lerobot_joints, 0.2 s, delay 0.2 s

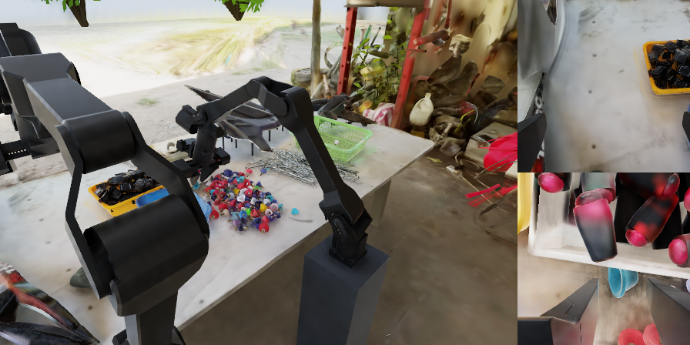R joints 9 126 95 -42 -3 6, 483 -146 29, 30 9 -95, 6 -99 -8, 29. L joints -1 70 74 -44 0 0, 353 224 281, 76 -1 -65, -1 -100 0, 86. Camera -249 292 518, 63 -60 -48, -69 -72 0
{"right_j1.pos": 8.7, "right_j2.pos": 125.7, "right_j3.pos": 95.5, "right_j4.pos": -41.6, "right_j5.pos": -2.7, "right_j6.pos": 6.4, "right_grip.pos": 34, "left_j1.pos": -1.0, "left_j2.pos": 70.2, "left_j3.pos": 74.0, "left_j4.pos": -44.5, "left_j5.pos": -0.3, "left_j6.pos": -0.1, "left_grip.pos": 100}

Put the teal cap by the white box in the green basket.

{"right_j1.pos": 8.8, "right_j2.pos": 127.2, "right_j3.pos": 95.2, "right_j4.pos": -39.8, "right_j5.pos": -2.7, "right_j6.pos": 6.4, "right_grip.pos": 0, "left_j1.pos": -1.0, "left_j2.pos": 70.2, "left_j3.pos": 74.0, "left_j4.pos": -44.5, "left_j5.pos": -0.3, "left_j6.pos": -0.1, "left_grip.pos": 100}
